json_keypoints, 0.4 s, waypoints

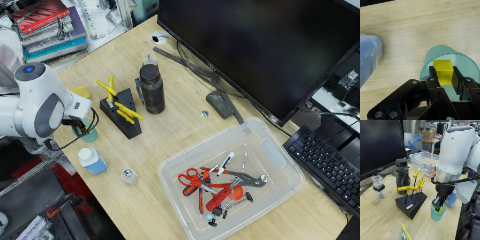R 366 273 71, 0 0 -100, 12 99 0, 25. Camera 424 -219 854, 28 35 -89, 78 -62 0
{"arm": {"points": [366.3, 272.6, 191.3, 363.7, 250.0, 71.3, 368.9, 295.1, 71.3]}}

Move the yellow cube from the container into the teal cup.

{"arm": {"points": [366.5, 277.4, 177.3, 365.2, 268.0, 57.2, 367.9, 287.9, 57.3]}}
